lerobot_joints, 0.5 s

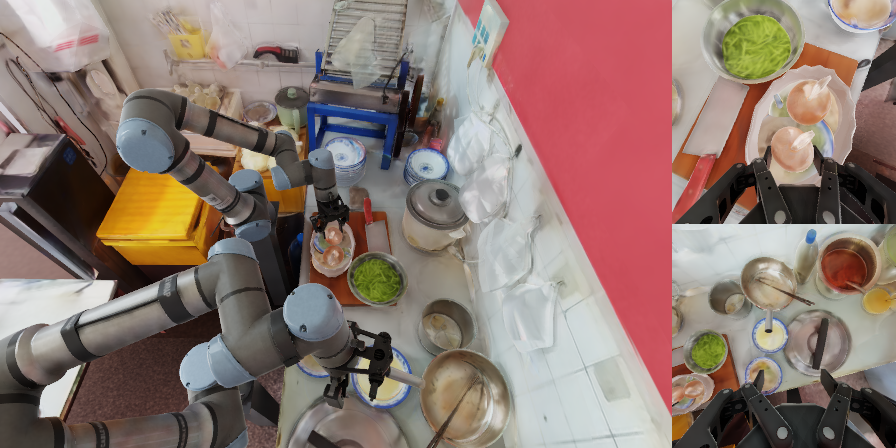R joints -68 -59 -113 -89 83 36, 350 -347 350, 20 -5 -98, -26 -96 0, 87. L joints -75 -66 -148 -53 75 80, 306 176 86, 11 -24 -97, -92 -40 0, 64. Camera 321 -504 1091, 0 58 -81, 100 1 0
{"right_j1.pos": -68.5, "right_j2.pos": -58.6, "right_j3.pos": -112.6, "right_j4.pos": -89.0, "right_j5.pos": 83.1, "right_j6.pos": 35.7, "right_grip.pos": 99, "left_j1.pos": -75.3, "left_j2.pos": -66.4, "left_j3.pos": -148.2, "left_j4.pos": -52.9, "left_j5.pos": 75.4, "left_j6.pos": 80.2, "left_grip.pos": 73}

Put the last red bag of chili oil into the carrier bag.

{"right_j1.pos": -68.5, "right_j2.pos": -58.6, "right_j3.pos": -112.6, "right_j4.pos": -89.0, "right_j5.pos": 83.1, "right_j6.pos": 35.7, "right_grip.pos": 100, "left_j1.pos": -72.0, "left_j2.pos": -58.2, "left_j3.pos": -139.4, "left_j4.pos": -70.9, "left_j5.pos": 75.3, "left_j6.pos": 83.6, "left_grip.pos": 80}
